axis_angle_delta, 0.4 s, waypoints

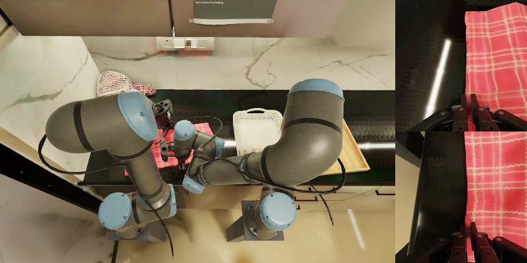R 251 79 21, -2 12 -99, 98 18 0, 9. L 460 129 22, 8 -48 -88, -98 -18 1, 9. Camera -136 2 996, 50 0 -86, 0 -100 1

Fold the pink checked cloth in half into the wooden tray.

right position: 0.0 0.1 3.0; rotation: -0.58 -0.69 0.43 1.3; gripper: 0.0
left position: 0.3 0.1 3.0; rotation: -0.79 -0.22 0.58 1.0; gripper: 0.0
